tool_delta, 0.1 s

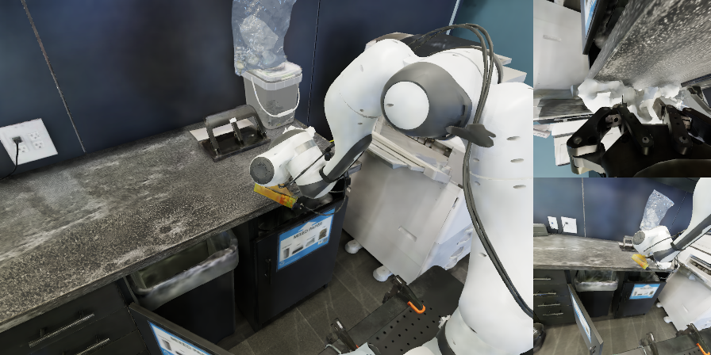R 103 665 898, 33 54 77, -88 -13 46, 46. Camera 737, 0 62 78, 100 -1 0

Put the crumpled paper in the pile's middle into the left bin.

R501499502501500500461
